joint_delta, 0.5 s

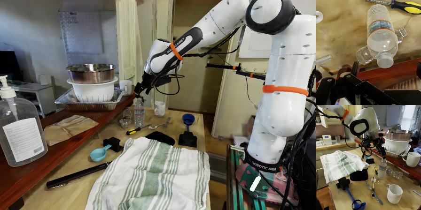R joints -7 5 -6 -125 1 155 -1, 630 -142 220, 40 -9 -91, 22 97 0, 88. Camera 208 629 519, 35 -86 -38, -92 -39 4

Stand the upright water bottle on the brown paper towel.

R490602515483537662474500
